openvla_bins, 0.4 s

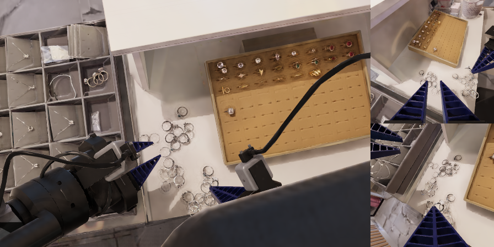R 50 115 798, -66 -25 71, 72 -50 49, 1. L -54 46 748, 70 -37 61, 53 84 -10, 23. Camera 875, 0 -23 -97

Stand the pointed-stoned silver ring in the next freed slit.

120 115 121 168 126 86 0 136 124 123 75 123 104 58
